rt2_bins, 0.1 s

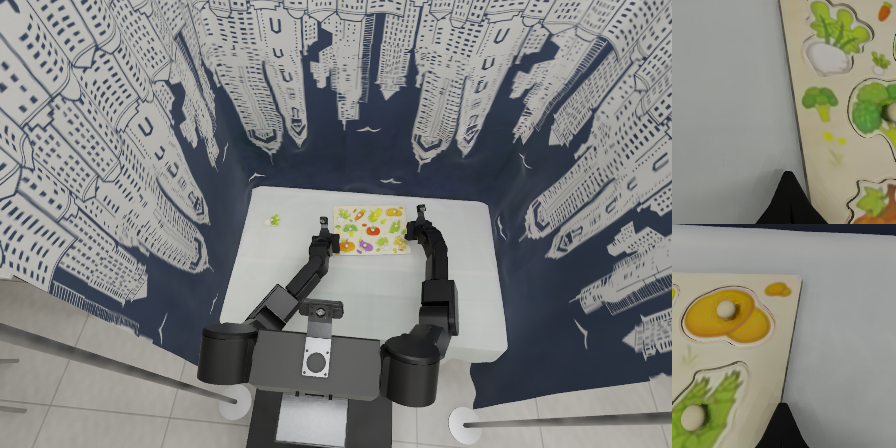R 614 -287 13, 67 33 -67, 29 -94 -18, 0. L 527 19 13, 68 -15 -72, -1 -98 20, 0. Camera -126 -38 1294, 49 3 -87, 8 -100 1

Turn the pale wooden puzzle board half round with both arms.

0 129 130 128 127 128 129 255 127 130 128 128 128 130 255
